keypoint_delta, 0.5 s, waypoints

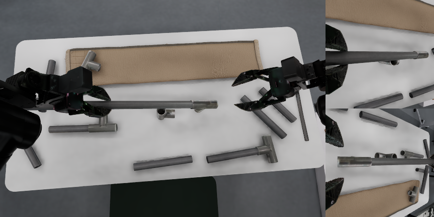R 249 672 198, -72 69 -4, -7 -1 100, 60. L -155 668 162, 53 85 4, 11 -2 -99, 26. Camera 842, 3 97 22, 100 -3 0

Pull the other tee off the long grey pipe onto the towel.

R492573501499498492497499501 L500500500497500526503499474
